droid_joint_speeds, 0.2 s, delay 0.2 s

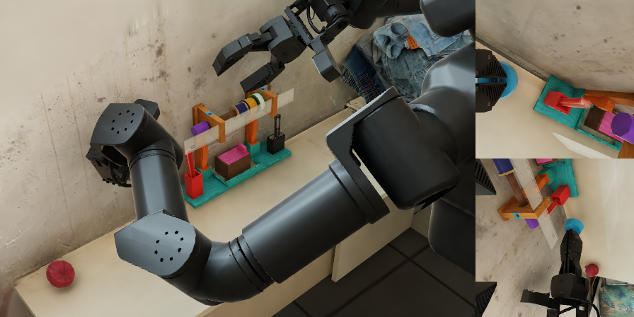R joints -80 -38 79 -110 30 -5 51, 499 111 281, 46 63 -63, -9 73 67, 104. L joints -36 54 -31 -100 -1 54 -71, 507 291 76, 22 -35 -91, -88 -48 -3, 5. Camera -318 775 904, 60 -51 -61, -65 -76 0

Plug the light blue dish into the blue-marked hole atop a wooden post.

[0.44, -0.20, -0.06, -0.11, -0.21, 0.12, -0.52, 0.14, 1.22, 0.26, 1.03, -0.47, 0.59, -0.84, 0.55, 1.00]
